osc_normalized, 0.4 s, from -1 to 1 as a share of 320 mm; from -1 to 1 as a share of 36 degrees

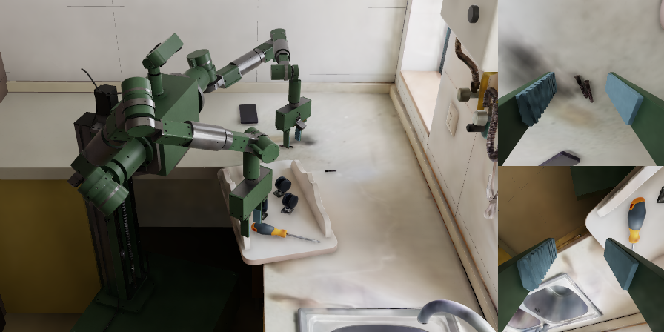R 385 -248 168, 0 0 -100, 21 98 0, 59. L 330 420 38, 0 0 -100, -43 -90 0, 60. Camera 775 -1443 1226, -26 78 -56, 95 31 0

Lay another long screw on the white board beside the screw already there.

[0.000, 0.000, 0.000, 0.000, 0.000, 0.000, -0.37, -0.025, -0.010, 0.005, -0.005, -0.001, -0.653, -0.39]
